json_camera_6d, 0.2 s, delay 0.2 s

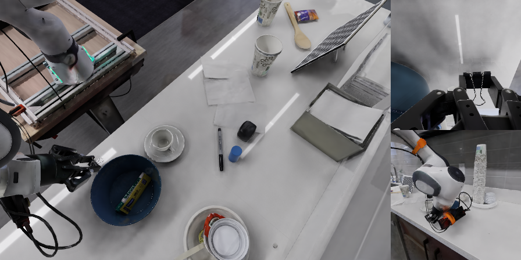R -290 96 597, 47 3 88, -63 -69 36, 33. Camera 605, 0 -45 -89
{"arm": {"position": [-0.290, 0.096, 0.597], "rotation": [-0.617, 0.727, 0.301, -0.632, -0.686, 0.361], "gripper": 0.033}}

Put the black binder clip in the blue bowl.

{"arm": {"position": [-0.315, 0.096, 0.554], "rotation": [-0.625, 0.726, 0.286, -0.640, -0.686, 0.345], "gripper": 0.000}}
